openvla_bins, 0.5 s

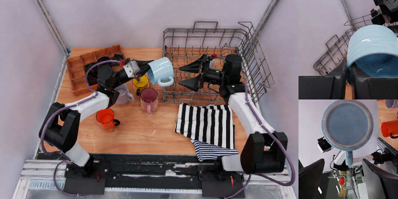R 133 -97 791, -91 -27 32, 7 66 75, 68. L 12 -153 825, 89 -46 -5, 45 89 -7, 7. Camera 948, -2 -50 -86

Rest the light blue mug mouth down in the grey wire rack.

128 128 128 128 128 128 201 128 128 128 128 127 128 0
